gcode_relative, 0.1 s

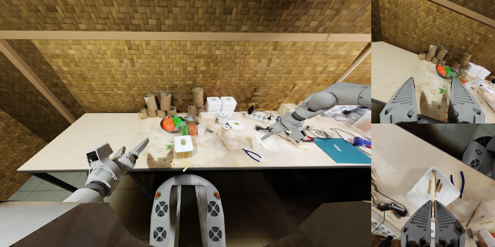R 367 -525 85, 23 11 -97, -44 90 0, 7. L 211 265 221, 92 1 -39, 15 -94 32, 119. Base. Camera -107 22 637, 75 -1 -66, 0 -100 1

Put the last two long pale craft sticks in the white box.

T1 G91 G1 X-2.1 Y0.0 Z-10.2 A-0.1 B0.2 C0.1 S5.8
T2 G91 G1 X0.0 Y0.0 Z0.0 A0.0 B0.0 C0.0 S118.9
